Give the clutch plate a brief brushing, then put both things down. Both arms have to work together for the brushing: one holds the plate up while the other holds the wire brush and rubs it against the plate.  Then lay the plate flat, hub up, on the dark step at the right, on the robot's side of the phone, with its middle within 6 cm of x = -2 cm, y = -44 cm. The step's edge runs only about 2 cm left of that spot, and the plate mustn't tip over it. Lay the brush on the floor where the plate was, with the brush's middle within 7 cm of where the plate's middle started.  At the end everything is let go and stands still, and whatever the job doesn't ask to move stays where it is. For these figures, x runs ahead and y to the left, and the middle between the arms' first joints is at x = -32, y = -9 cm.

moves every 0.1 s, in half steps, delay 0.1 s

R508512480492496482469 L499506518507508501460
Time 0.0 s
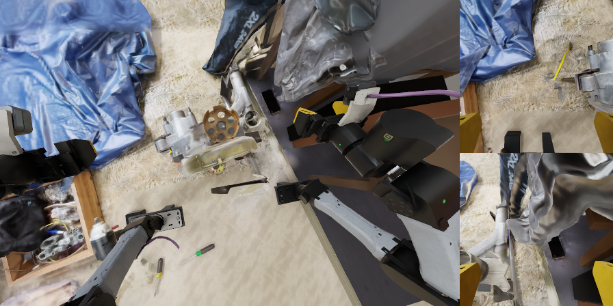C583 R566585290484555582598500519093 L417586262492589544598499519093

R516524460484494461469 L500514535516516501460
R492524421477474440483 L505550548515524498463
R474512393473458426500 L508574554518532495484
R450512369471442426500 L509596552518534492492
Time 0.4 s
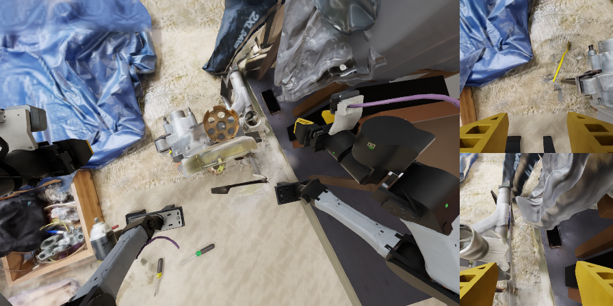C583 R562588282483565575594488531063 L417594265496590544599497514042

R447522358469438427500 L509600552521534492500
R440538359475448444500 L510600553522534491500
R429542368482458464500 L510600556524534492500
R442560380492480482500 L509602561525534491500
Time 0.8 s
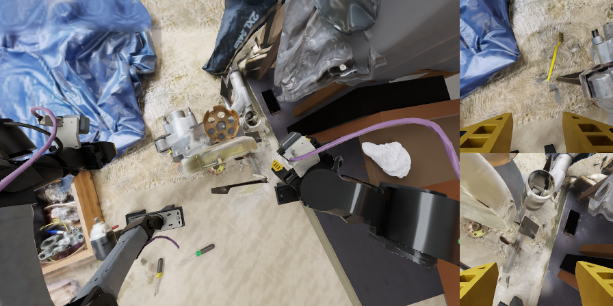C583 R544592258477581554565471570063 L419615268509590544600490501038

R451572391498496496500 L508612562522534488500
R464592401505512510500 L509616563522532488500
R464604409509520519500 L509614563525530488500
R459608412511524535500 L512612566528528488500
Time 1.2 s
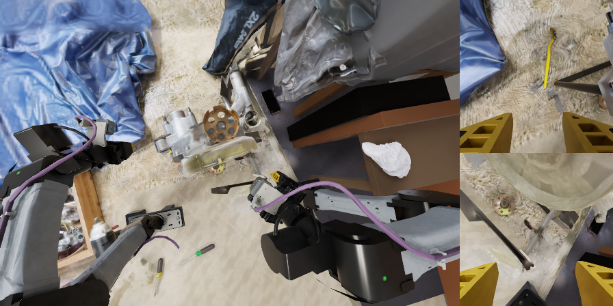C583 R535606236475585546552471581063 L421637273521587544598483488038

R452606414512526549500 L512610566529526486500
R452616425512528558500 L517608567531524488500
R448622435513528562500 L522608567529520489500
R448632457515530566500 L532606565529520489500
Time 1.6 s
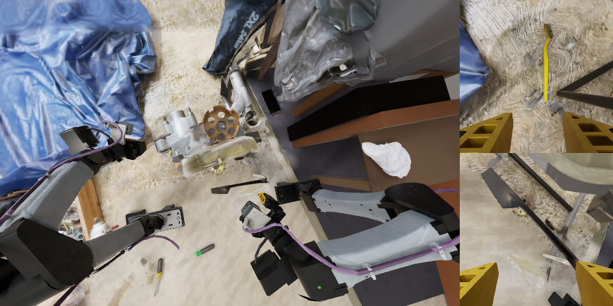C583 R531628219467580550558475577063 L423659279531584545595476478038

R447638472515530566500 L542606564529518489500
R447640495514530567500 L554604556527520489500
R448638506514528567500 L561602549524518489500
R446632523516526565500 L559588539518514489500
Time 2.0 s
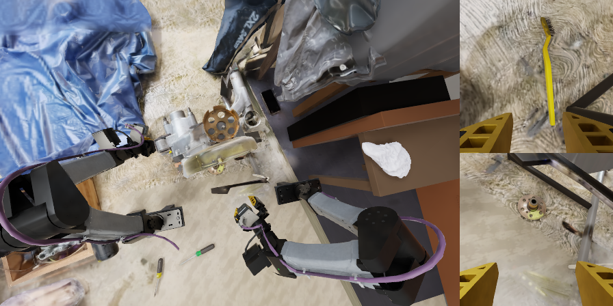C583 R528656215459568561571481568063 L428680285538579547592474470038

R445628533516524562500 L556574533515512490500
R434618556517524552500 L545550531515510490500
R425608578517526543500 L536536531517510491500
R414582592518524530500 L527520536515508492500
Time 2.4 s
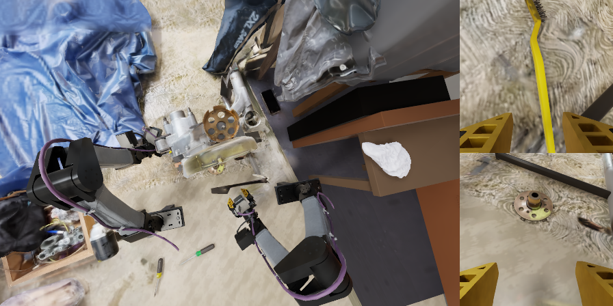C583 R523683221457556571581489558063 L436695285543578546589472464038

R408562592520516519500 L524510536515508492500
R424538585520510511500 L518496542520506494500
R445528580520506505500 L514488543524506495500
R466516566520504505500 L511488535520506494500
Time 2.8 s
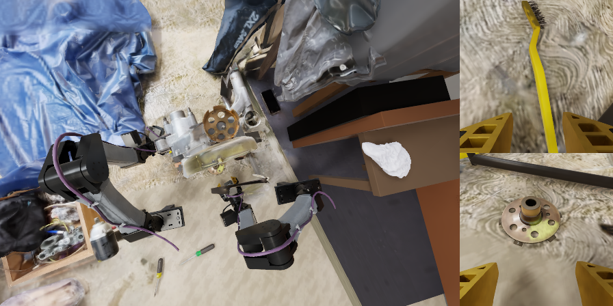C583 R511697235461551577588496547063 L437697289544575550588474461038

R478512559517506505500 L512490525514506494500
R476496543516506512500 L515494516508506491500
R471484534516506518500 L513498512505504491500
R480482522515504514500 L515498511504504493500
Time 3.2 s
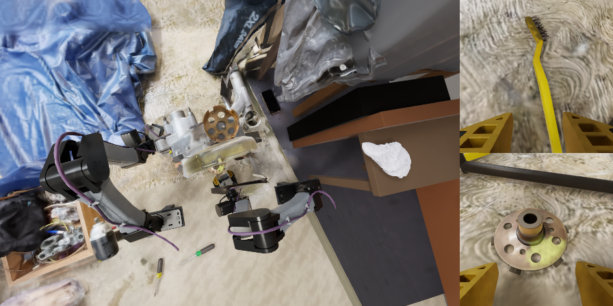C583 R506700242461548578589499546063 L437696292543572554588477459038

R494486519516504507500 L513500509504504493500
R506490517516506501500 L513500507503504494500
R512494519515506498500 L510500504501504496500
R515498519515508495500 L506498503
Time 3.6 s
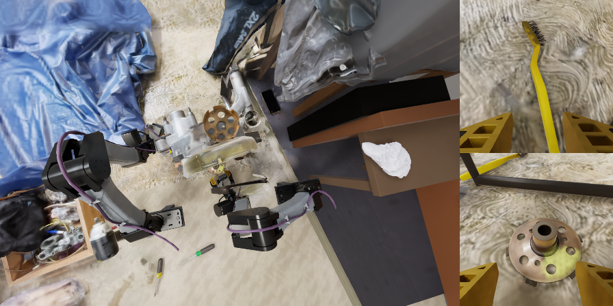C583 R503698242457545578588504547063 L439696293546570554587475458038

R516498518515508495500
R515498516513506495500
R513496512508504497500
R509498508506502497500
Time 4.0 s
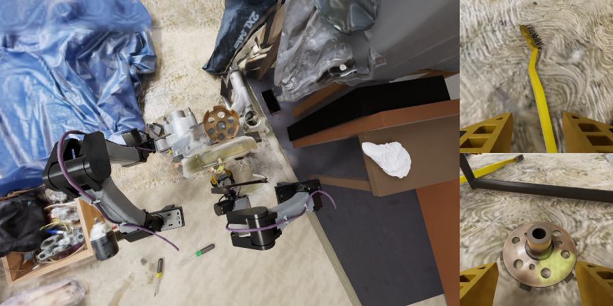C583 R504698244459542581589501545063 L439696293547570554587475457038

R504500504
L500502497
hold
hold
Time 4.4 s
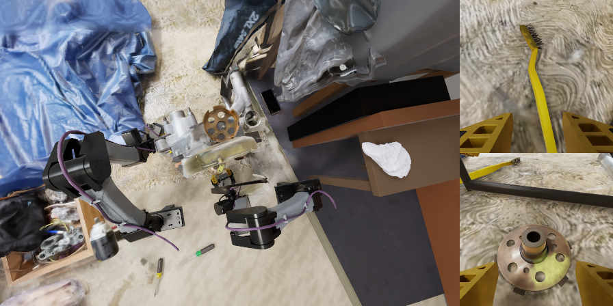C583 R504698245460540582590499544063 L439696293547570554587475457038

hold
hold
hold
hold
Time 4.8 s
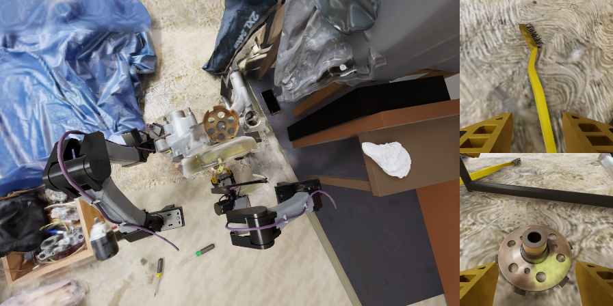C583 R504698245460540582590500544063 L439696293547570554587475457038

hold
hold
R489502503499496501500 L500504508501496501500
R475504507499494501500 L502508518503494500500
R465512522499494501500 L512520528503494500500
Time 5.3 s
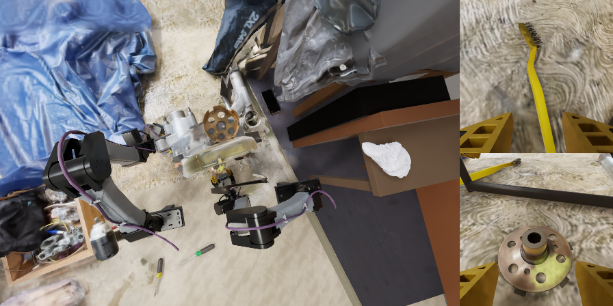C583 R504698245460540582590499544063 L440696293547570554587474457038

R456520533497492500500 L517532538503494503500
R456524533494494503500 L518534536503496503500
R461522530494494503500 L514530532504496504500
R469516515494496503500 L505520524504496504500
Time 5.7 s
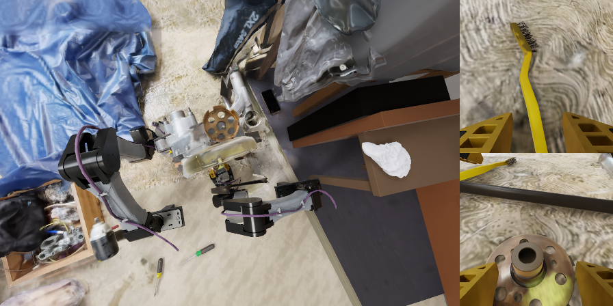C583 R502701253462539584590497543063 L444701297549570552586472457038

R475512507494496503500 L499514518504498504500
R477506498495496506500 L495508514504498504500
R479506494495496506500 L493504510504496504500
R479504494493494504500 L495504506504496504500
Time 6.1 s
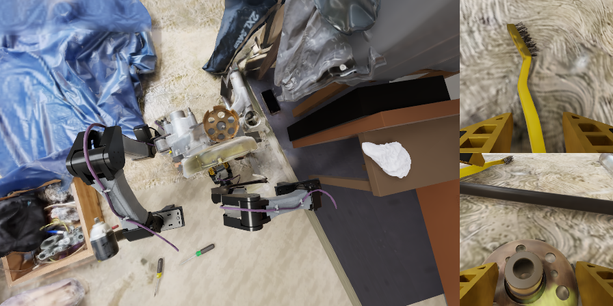C583 R501703255463539584591496542063 L445703299549570552586473456038

R479504494493494504500 L493504504504496504500
R479502494493496504500 L493504504504496504500
R480502495495496506500 L493504504502496504500
R483500495495496506500 L494504503
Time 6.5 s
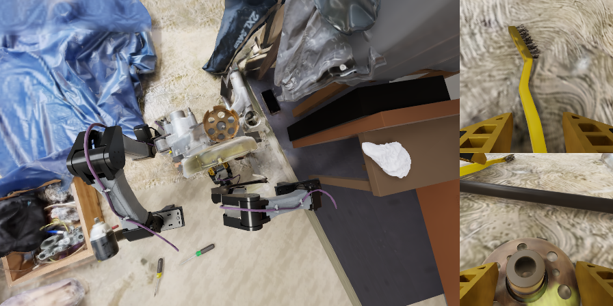C583 R501703255462540583590497543063 L445703299548570553586473457038

R487500496 L496502502
R493500499
R496500502
R496498502
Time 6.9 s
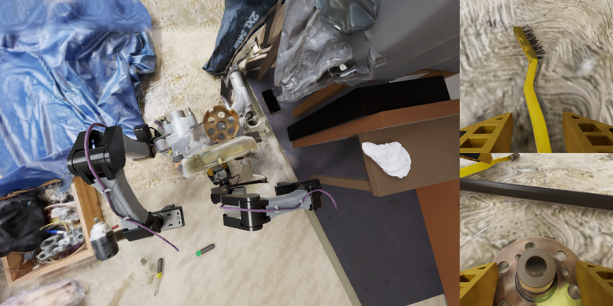C583 R499703254460541582589499545063 L445703300547570554587475458038

hold
L501502496
L501502496
hold
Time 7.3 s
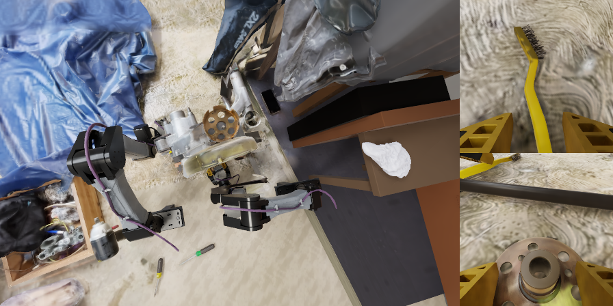C583 R498703254459541581589500545063 L445703300546570554587475458038

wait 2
R503500503501502499460 L501504499500502500488
R503500503501502499460 L501508499501502499488
R503500503501502499460 L501508499501500499487
R503500503501502499471 L500504500501500499493
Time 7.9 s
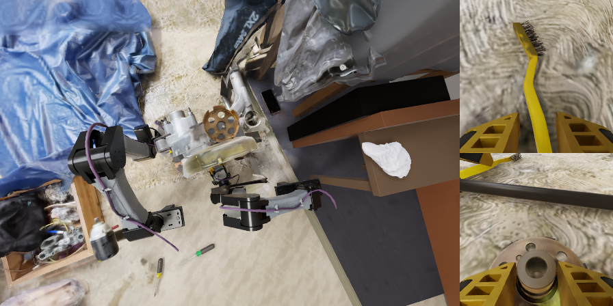C583 R498703254459541581589500545031 L445705299547570554587475458025

R503500503501502499471 L499498504503500500476
R503500503501502499471 L500498503503502500480
L500500503501502501490
L500500503501502501490
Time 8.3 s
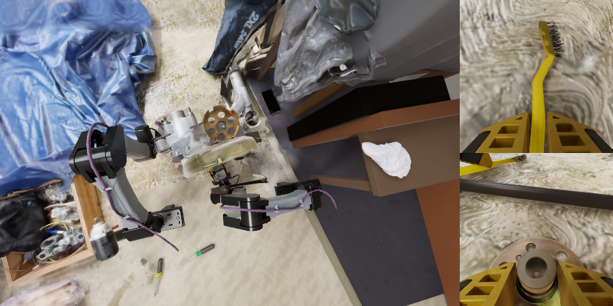C583 R498703254459541581589500545031 L445705299547570554587474458011

L500498503501502501490
L499498501
L500498503
L500498503
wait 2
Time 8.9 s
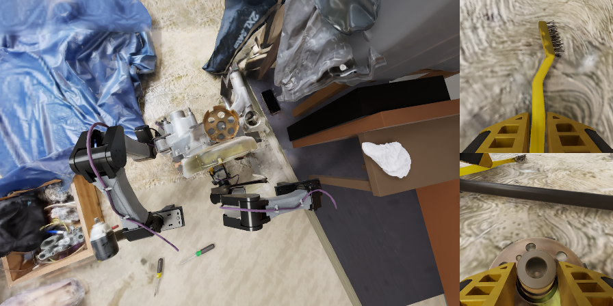C583 R498703254459541582589500545031 L445705299547570554587475458011

R507492490500500500490 L495496490497502500490
R511484480 L492492479494504500490
R508474436499484501490 L479476455487502499490
R502464390499468501490 L466462430480500498490
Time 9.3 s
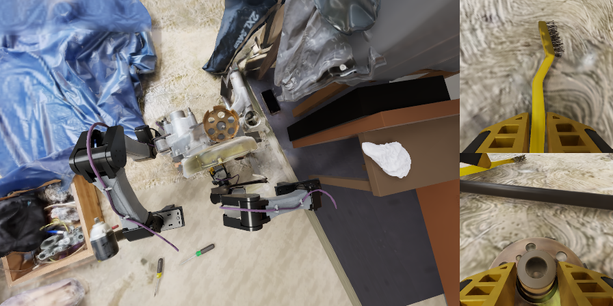C583 R499703254460541582590500544031 L445705298547570554586476456011

R497464336499448501490 L437434412470492500490
R483464301497436506490 L418412412469486501490
R479470303495436509490 L416392408462474500490
R484476315495440509490 L421392394450464500490
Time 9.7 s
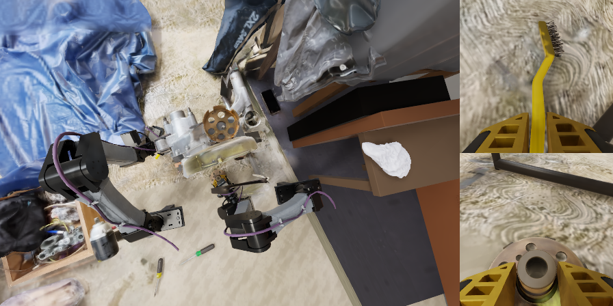C583 R502703233445542572578494562031 L435696287543577547589472464011

R489484348495452509490 L452394376442454498490
R493492370493462510490 L475396365439446495490
R491498404492474509490 L508396357436436492490
R492502427492482509490 L528396356436426490490
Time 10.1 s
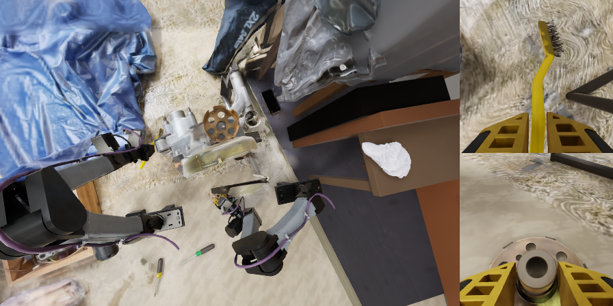C583 R501702213430542558562495579031 L425677275532585541595471488011

R498506452495486506490 L549402354436422490490
R504508466496488504490 L566406353437420488490
R507508471496488502524 L578414354440422488490
R509510470496488499524 L583418353442422489490
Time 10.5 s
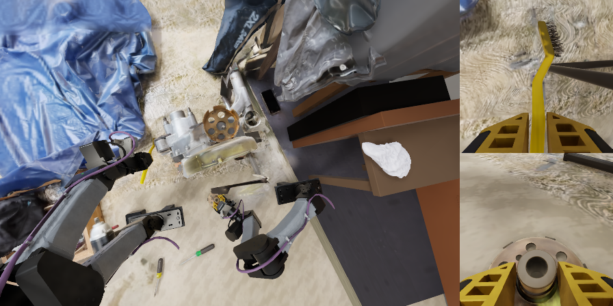C583 R500703209427541555559497580032 L431658261522592532592469524011

R514518467494482483521 L590424357446430491490
R520524464490478469500 L593426362450438492490
R523518464486470451500 L594422369457454490490
R523504461479466437500 L593414379466464490490
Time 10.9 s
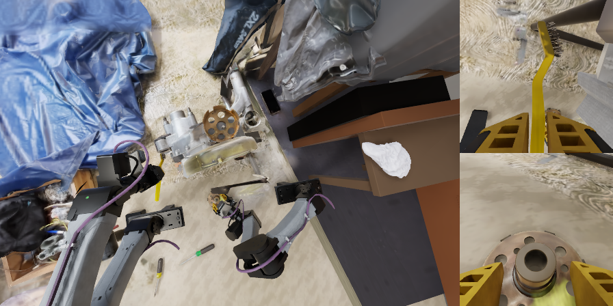C583 R501705208429545554558494582053 L448645245521596520583471548011

R518500457472458430500 L585414385475480485490
R518496457471456429500 L575420384481492482490
R515498457468454435500 L554432392485496481490
R517498458468452437500 L543438401488498481490
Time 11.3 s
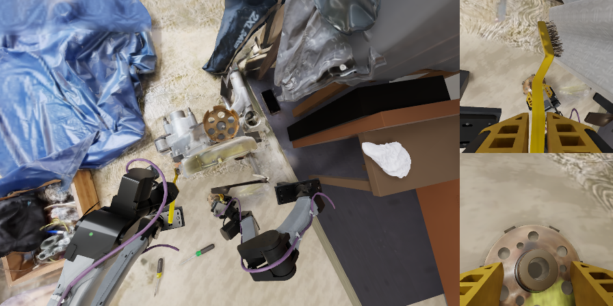C583 R501703208440569541546488588053 L464633230529595514582468548011

R514502461467454445500 L528450417489496482490
R507500460467456453500 L517460429491496486490
R497496456469462466500 L498476438484486493490
R490490455471468476500 L485486442477478501490
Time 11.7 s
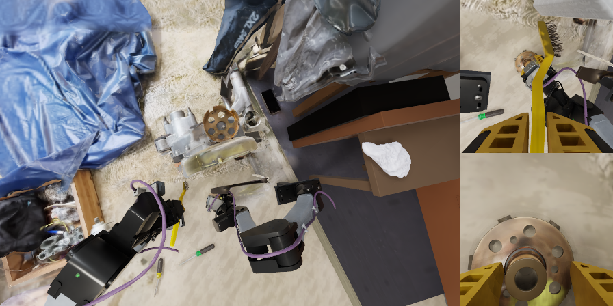C583 R501704210457586526532488594053 L471626218538592510582462543011

R502492448472468477500 L480490460480476504490
R515494440472468477500 L484490474487482502490
R516492441475472482500 L487488485493486499490
R514490444478476488500 L490488488497490497490
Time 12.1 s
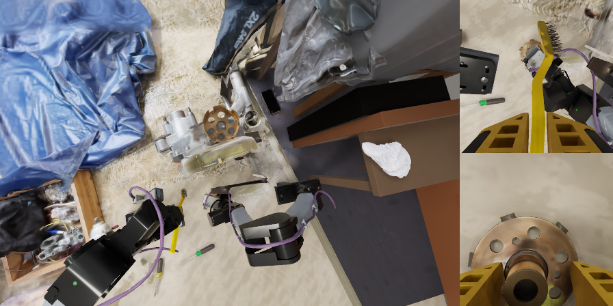C583 R501705210465592516524492597053 L470626214536593504579467551011

R512488449483480492500 L491488489499492499490
R511488453483482495500 L491486489500492497490
R511488453484484496500 L491488492499494499490
R510488454484484496500 L494496495
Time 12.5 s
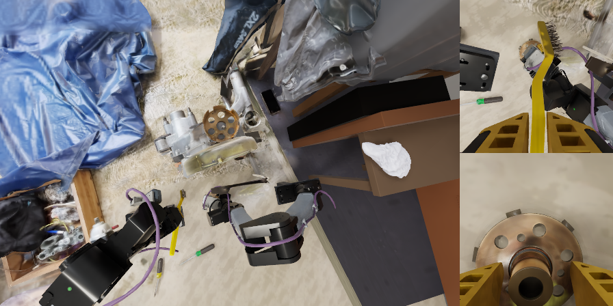C583 R501706209467594513521494598053 L469625213537593505578466553011

R507488463487488499500 L497500497
R503488470492492500500
R499490477494494503500
R497494489
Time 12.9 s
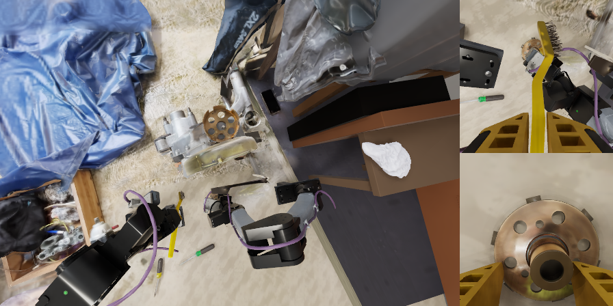C583 R503705205470595506515499599053 L468625212536593504577467554011

R497498497
R496498499
R494498500
R493498499
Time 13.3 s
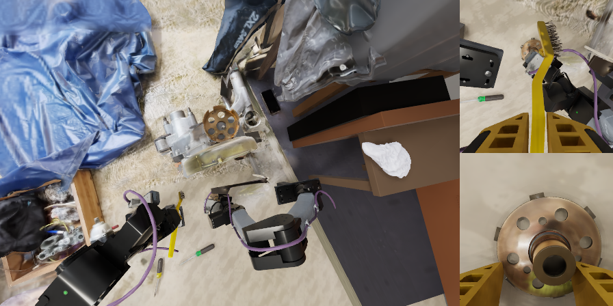C583 R504705204470595505514499599053 L468625212536593504577467554011

R493498499
R492498500
R493498499
R493498499
R493498499
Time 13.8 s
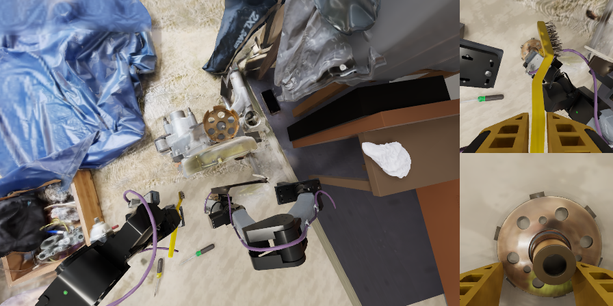C583 R504705204470595505514500599053 L468625212537593504577467554011

R494498500
R494498500
hold
hold
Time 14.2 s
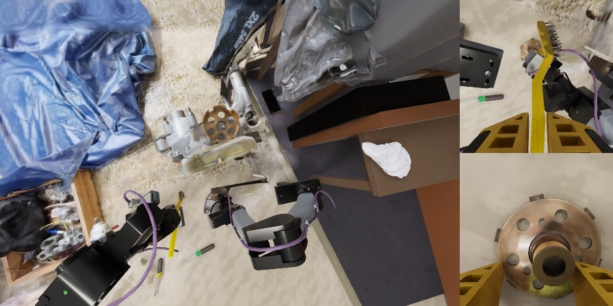C583 R503704204469595505514500599053 L468625212536593504577467555011

hold
R496500504
R493500507501498499500
R491500513
R487500520
R485500519500502500500
R488502519
R492504514
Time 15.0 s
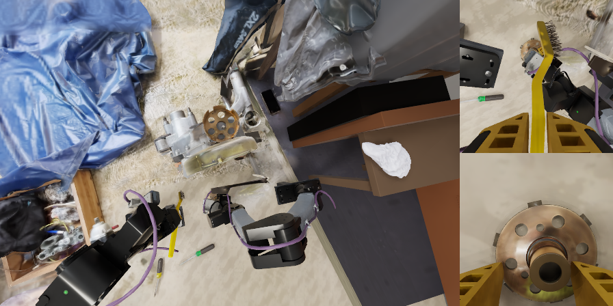C583 R502704205468595505513499599053 L468625212536593504577467555011

R496504510
R496504510
R499504510
R499504510
R500506508
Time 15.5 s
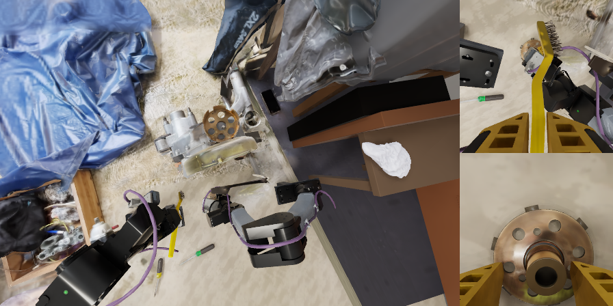C583 R501704205467594505514500599053 L468625212536593504577467555011

R503506506
R507506501
R510508501
R510508501
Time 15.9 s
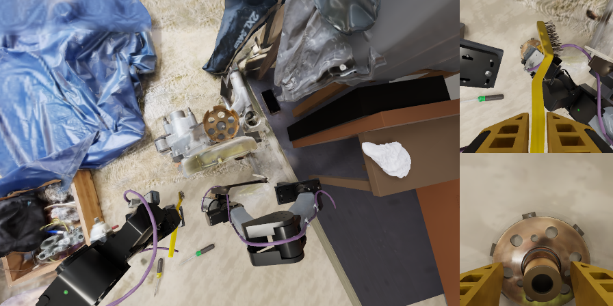C583 R500703206467594504514500599053 L468625212536593504577467555011

R511508502
R510508501
R510508501
R509506503
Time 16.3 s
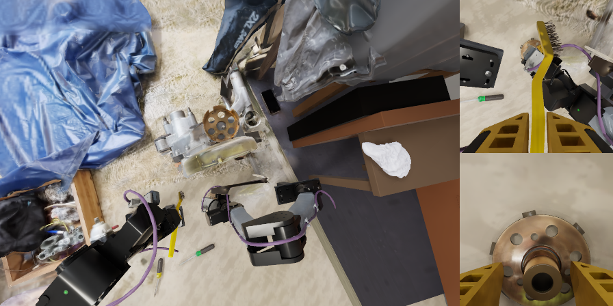C583 R500704206467594504514500599053 L468625212536593504577467555011

R507506501
R504506501
R504506501
R504506501
R504504501
R503504500
R503504500
hold
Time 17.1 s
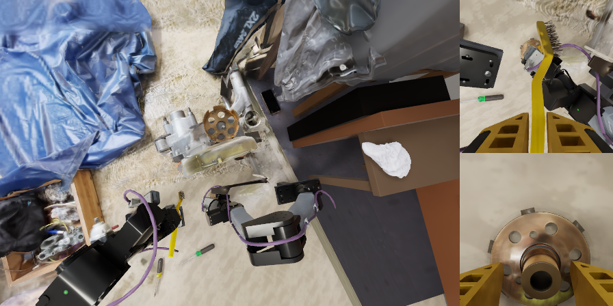C583 R501704206468595505514500599053 L468625212537593504577467554011

hold
hold
hold
R500498500500500500460
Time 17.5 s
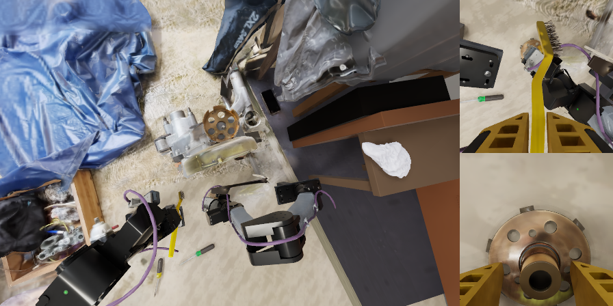C583 R501704206469595505514500599053 L468625212537593504577467554011

R500498500500500500460
R500500500500500500465
R499498499500500500470
R499498499500500500470
